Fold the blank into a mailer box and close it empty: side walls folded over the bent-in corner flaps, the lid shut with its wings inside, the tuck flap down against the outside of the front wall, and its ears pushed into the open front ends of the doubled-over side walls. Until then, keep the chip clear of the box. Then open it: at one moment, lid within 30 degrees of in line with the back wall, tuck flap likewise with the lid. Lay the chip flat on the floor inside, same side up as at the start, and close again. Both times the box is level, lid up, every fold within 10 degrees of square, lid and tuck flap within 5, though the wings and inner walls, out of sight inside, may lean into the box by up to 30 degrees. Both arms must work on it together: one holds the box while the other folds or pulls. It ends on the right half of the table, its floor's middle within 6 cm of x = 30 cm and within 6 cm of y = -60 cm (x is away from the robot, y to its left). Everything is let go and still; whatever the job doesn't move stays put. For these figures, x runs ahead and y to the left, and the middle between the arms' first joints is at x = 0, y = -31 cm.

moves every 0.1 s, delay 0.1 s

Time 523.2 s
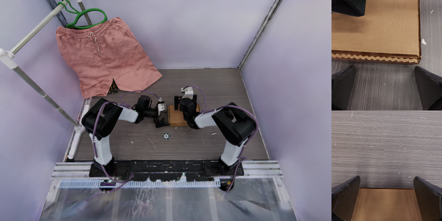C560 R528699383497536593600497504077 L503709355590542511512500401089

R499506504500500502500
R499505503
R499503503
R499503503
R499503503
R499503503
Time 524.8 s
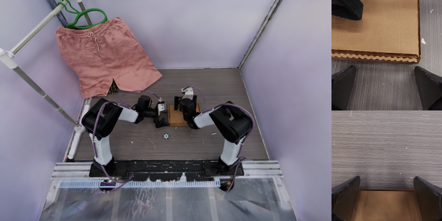C560 R528701383497536593600498504077 L503709355590542511512500401089

hold
R499501500
R499503500
R499505499
R499507498
R500508497
R500508496
R501510495
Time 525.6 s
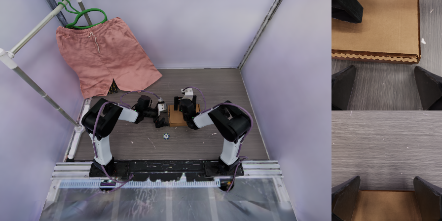C560 R528702384496535594600499504077 L503709355590542511512500401089

R501512494
R503512493
R503510493
R503507493
R503508493
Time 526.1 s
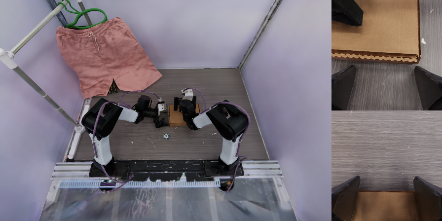C560 R528704384496534594600500504077 L503709355590542511512500401089

R504508493
R503508493
R503507494498501498500
R503508495498501497500
R503508495497501497500
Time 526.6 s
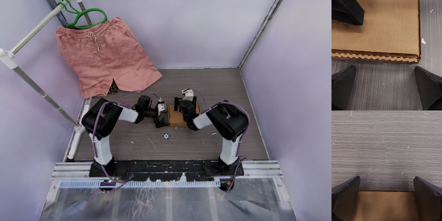C560 R528703383496533594600500504077 L503709355590542511512500401089

R503508495497500497500
R502507496497500498500
R502507496497500498500
R502507496497500498500
R502507496497500498500
R502507496497500498500
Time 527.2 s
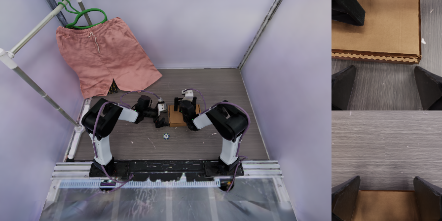C560 R528703383497533594600500503077 L503709355590542511512500401089

R502507497497500498500
R502507497497500498500
R502507497497500498500
R502507497
R501507498498500499500 L502500500
R501508498 L503500500
R501509498 L504500500
R502510497 L504500501
R502511497497499498500 L503500502
R502511497497499498500 L503500503
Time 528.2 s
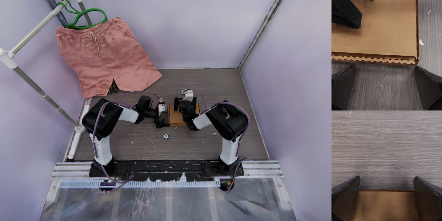C560 R528703383497533594600500503077 L503709354590542510511500401089

R502510497497499498500 L504500504
R502510497497499498500 L504500504
R502511497497499498500 L505500505
R502510497497499498500 L503501505
R502510497497499498500 L502501505
R502510497497499498500 L502502505
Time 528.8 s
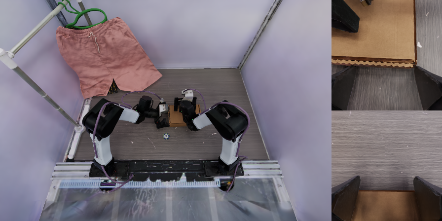C560 R528703383497533594600500503077 L504709353590542509510500401089

R502510497497499498500 L502502505
R502510497497499498500 L502501505
R501510497497499499500 L501500505
R501510497497499499500 L501499505
R501510497497499499500 L501498504
R501511497497499499500 L501498504
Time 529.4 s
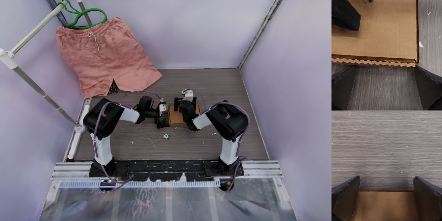C560 R528703383497533594600499503077 L505710354590543510511499401089

R501510497497499499500 L501498503
R501510497497499499500 L501498502
R501510497497499499500 L501498502
R501510497497499499500 L501498502
R501510497497499499500 L501498502
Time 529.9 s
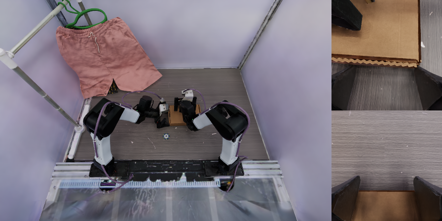C560 R528703383497533594600499503077 L504710354590543510512499401089

R501510497497499499500 L501498501
R501510497497499499500 L501498501
R501510497497499499500 L501498501
R501510497497499499500 L501498501
R501510497497499499500 L501498501
R501510497497499499500 L501498501
R501510497497499499500 L501498501
R501510497497499499500 L500498501
R501510497497499499500 L500498501
R501511497497499499500 L500498501
R501510497497499499500 L500498501
R501510497497499499500
R501510497497499499500
R500511498497499499500
R500512499
R500513500498499499500
R500514501497499499500
R500514500497498499500
R500513500497498499500
